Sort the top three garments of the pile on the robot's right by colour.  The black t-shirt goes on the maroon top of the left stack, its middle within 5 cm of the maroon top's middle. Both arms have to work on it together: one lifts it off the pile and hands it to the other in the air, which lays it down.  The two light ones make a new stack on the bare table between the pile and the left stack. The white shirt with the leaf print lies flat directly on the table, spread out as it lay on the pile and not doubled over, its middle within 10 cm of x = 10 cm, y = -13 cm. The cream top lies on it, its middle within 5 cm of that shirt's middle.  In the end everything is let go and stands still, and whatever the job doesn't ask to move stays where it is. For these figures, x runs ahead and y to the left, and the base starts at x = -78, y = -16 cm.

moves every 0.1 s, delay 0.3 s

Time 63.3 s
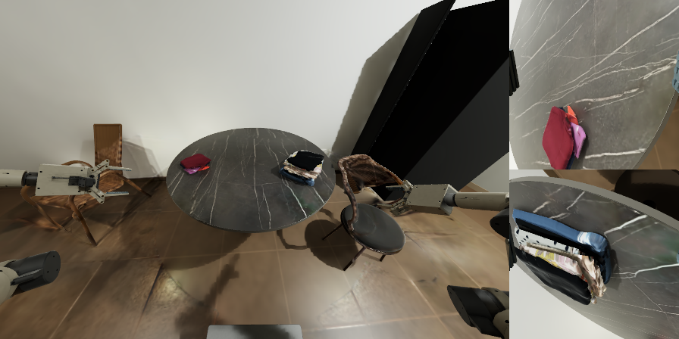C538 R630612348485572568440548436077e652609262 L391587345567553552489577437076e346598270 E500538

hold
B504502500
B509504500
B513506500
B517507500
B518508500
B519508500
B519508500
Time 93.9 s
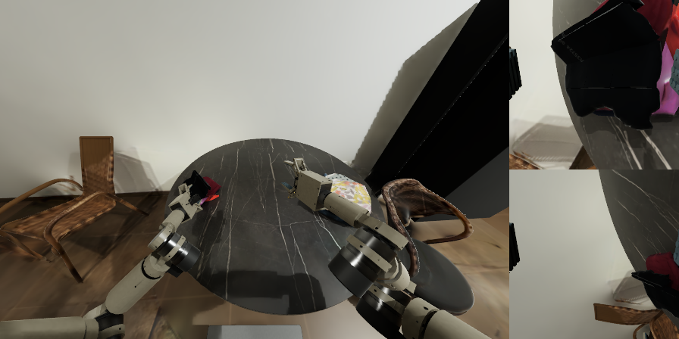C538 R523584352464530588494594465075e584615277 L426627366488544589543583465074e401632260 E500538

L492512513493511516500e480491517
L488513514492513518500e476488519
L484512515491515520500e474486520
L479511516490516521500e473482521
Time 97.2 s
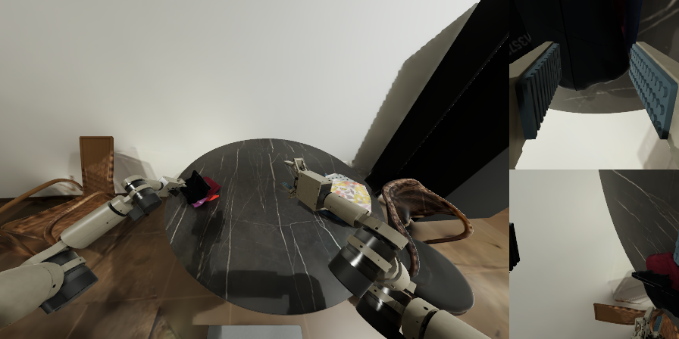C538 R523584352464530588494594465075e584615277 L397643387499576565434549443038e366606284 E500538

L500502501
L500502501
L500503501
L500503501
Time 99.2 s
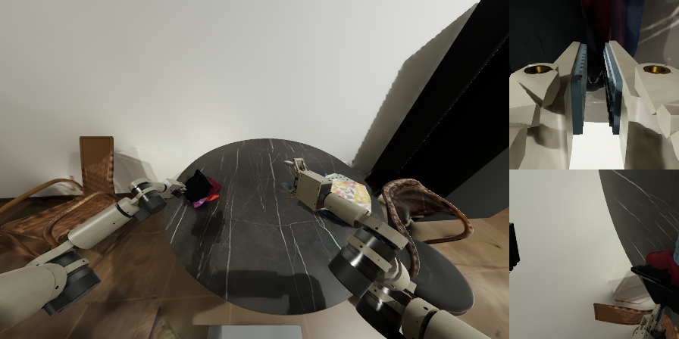C538 R523584352464530588494594465075e584615277 L397648390499576565434549443008e367607284 E500538

hold
hold
L500494500
L501488501
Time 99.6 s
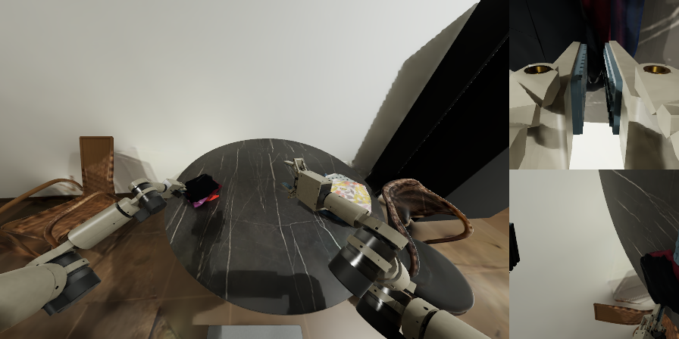C538 R523584352464530588494594465075e584615277 L397648390499576565434549443008e367607284 E500538

L501486501
L501486501
L502486501
L501485501
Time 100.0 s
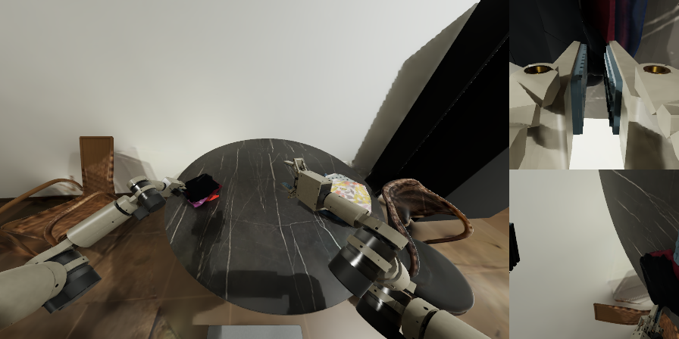C538 R523584352464530588494594465075e584615277 L397645390499576565434549442008e367605285 E500538

L501485501
L501488501
L502489502501500499492
L503487503502500498492
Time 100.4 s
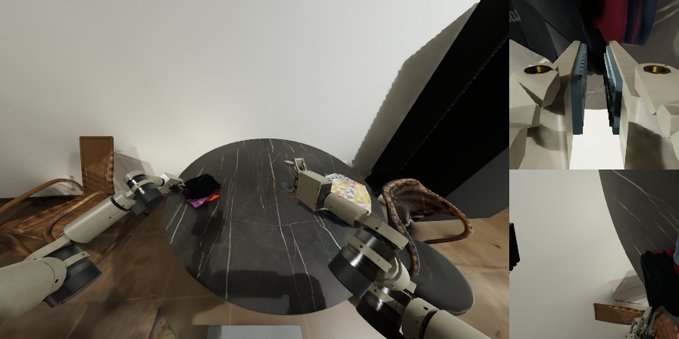C538 R523584352464530588494594465075e584615277 L397640390499576565434549442008e367603286 E500538

L503486503503500497492
L503486503503500497492
L503487503502500497492
L503486503502500497492
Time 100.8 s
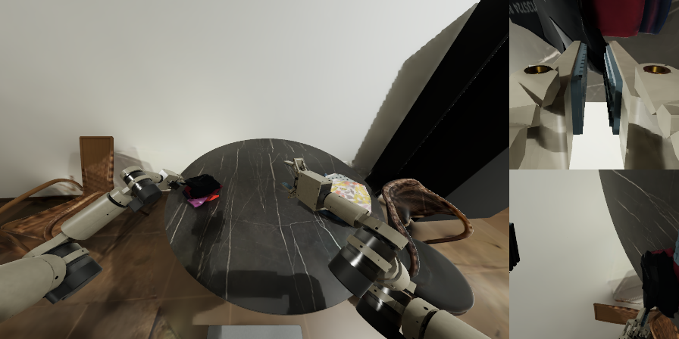C538 R523584352464530588494594465075e584615277 L398634391500574567435551443008e367601288 E500538

L503486503502500497492
L503488503502500498492
L504488504502500498492
L506488505502500497492
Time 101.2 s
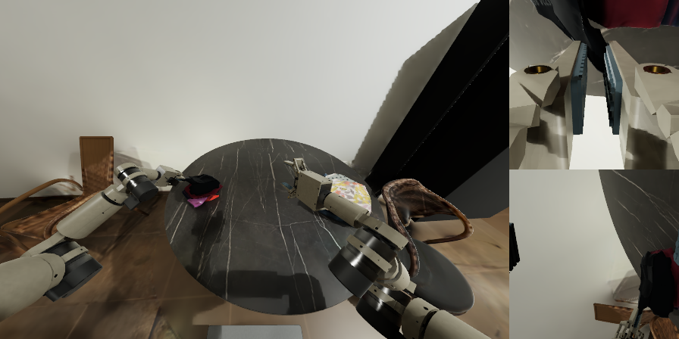C538 R523584352464530588494594465075e584615277 L400628392504572569437556445008e367600288 E500538

L506488506502500497492
L506489506502500498492
L507489505502500498492
L507488505502500498492
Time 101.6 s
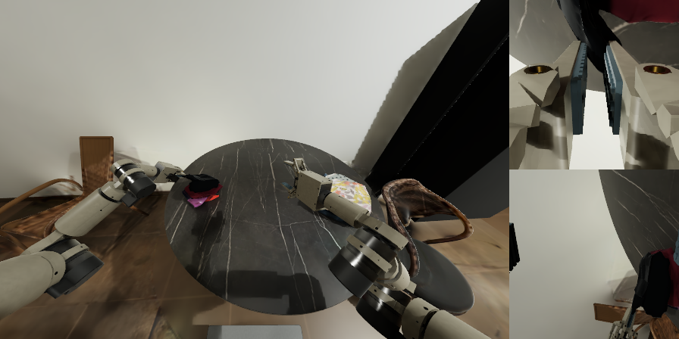C538 R523584352464530588494594465075e584615277 L402623394506570571439560447008e367599289 E500538

L506488506502500498492
L506489506502500498492
L507491506502499497492
L509492507503499496492
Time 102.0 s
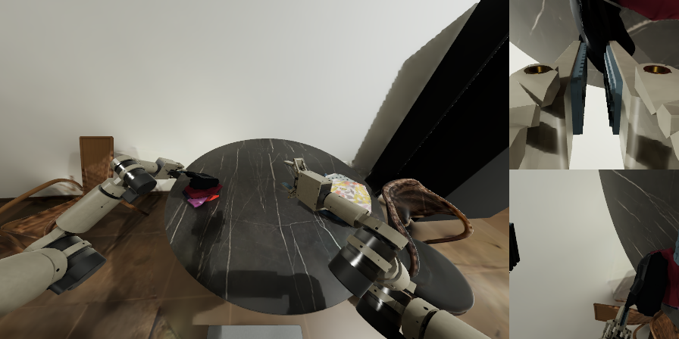C538 R523584352464530588494594465075e584615277 L404618396508567573441563449008e369597290 E500538

L509492508503500496492
L509492508503500496492
L509492508503500497492e510504501
L509493508503500497492e510504501
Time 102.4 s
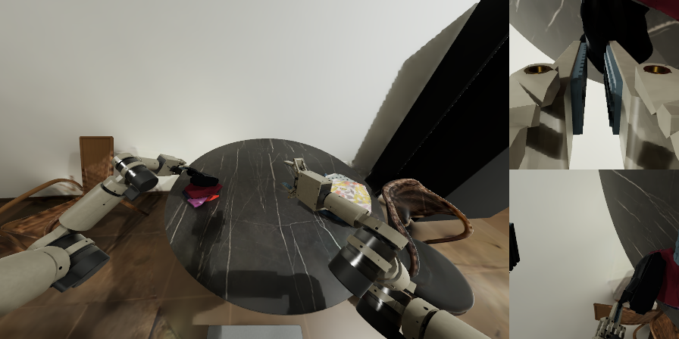C538 R523584352464530588494594465075e584615277 L408614399511564576445567451009e371597291 E500538

L510493508503500496492
L509493507503500496492
L510495506502500497492
L512497506502500498492
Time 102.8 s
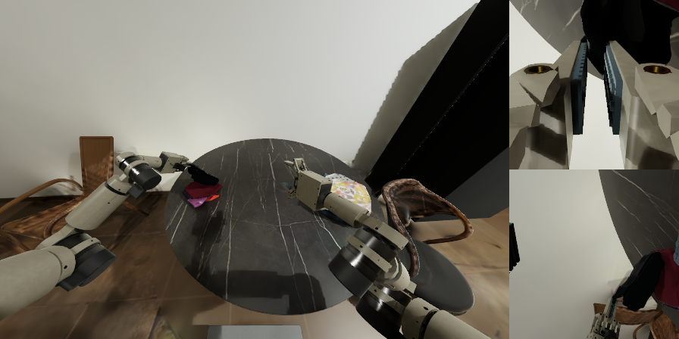C538 R523584352464530588494594465075e584615277 L412611402514560579448572454009e374598292 E500538

L513497506
L513497505501500498492
L513496505
L512497506502500498492
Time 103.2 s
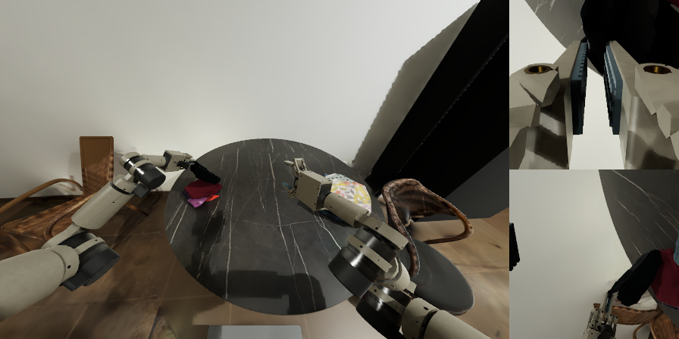C538 R523584352464530588494594465075e584615277 L416609405516557581451576457009e377598292 E500538

L513497506502500498492e513503500
L512499505501500498492e514502501
L508498503
L507498503
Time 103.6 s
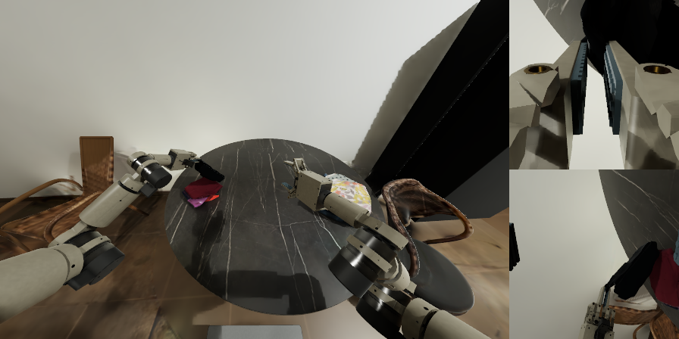C538 R523584352464530588494594465075e584615277 L421608408518554582453578459009e381597293 E500538

L508498504501500499492
L509498504
L508499503501500499492
L508498503
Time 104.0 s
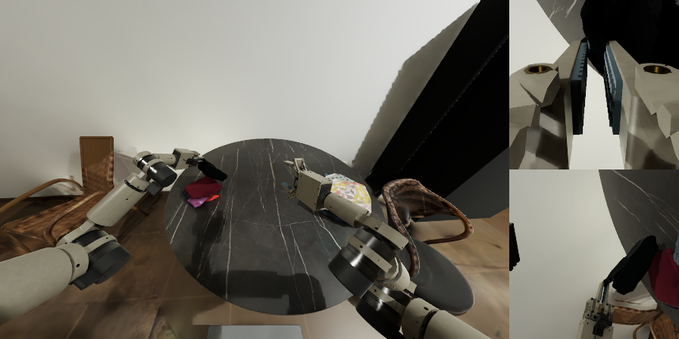C538 R523584352464530588494594465075e584615277 L425607409519553583454579460009e385597294 E500538

L507498503501500499492
L506498503
L505499503501500499492
L505498502e508503499
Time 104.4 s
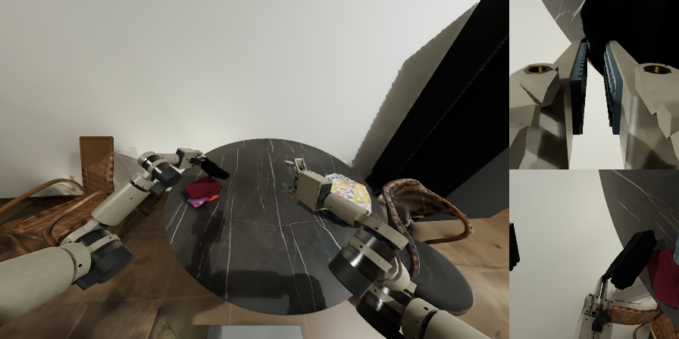C538 R523584352464530588494594465075e584615277 L428607411520552583455580461009e387597294 E500538

L504499502e509502499
L505500502500500499492
L504499501
L503499501
